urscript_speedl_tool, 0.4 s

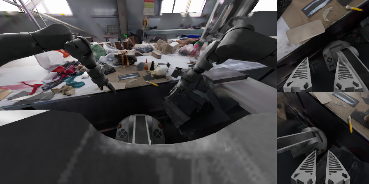R 242 425 407, -27 95 15, 49 0 87, 44. L -235 425 449, 8 98 19, 93 0 -36, 119. Base. Head 0 44. Camera 561, 0 69 72, 100 0 0

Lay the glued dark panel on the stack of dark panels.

speedl(in_tool([0.000, 0.000, 0.000, 0.00, 0.00, 0.00]), a=5) # right
rq_move(162) # right
speedl(in_tool([0.000, 0.000, 0.000, 0.00, 0.00, 0.00]), a=5) # left
rq_move(3) # left
set_base([0.046, 0.016, -0.030])
set_head([0.00, 0.00])
